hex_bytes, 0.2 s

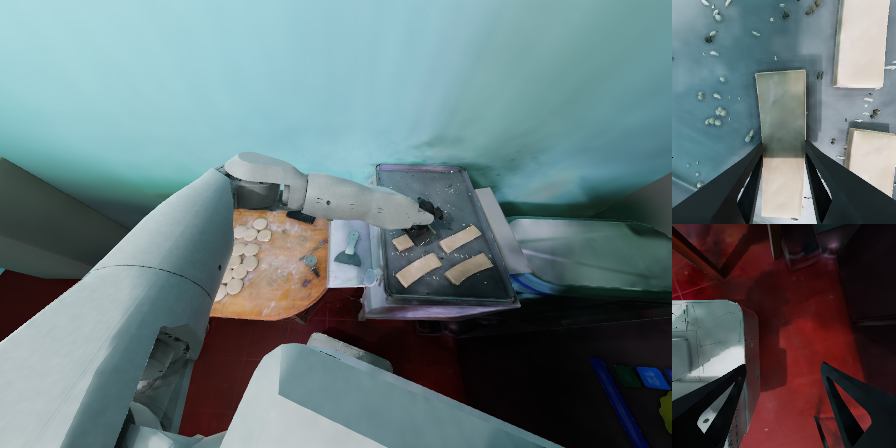R 397 1162 -243, 12 94 33, 94 0 -34, 89. L 286 657 352, 29 94 16, 46 1 -89, 45. Base. Head 18 58. Camera 925, -1 85 53, 100 1 0

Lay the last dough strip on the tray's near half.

80080080080080080002D81882180180080E800830800800800800800
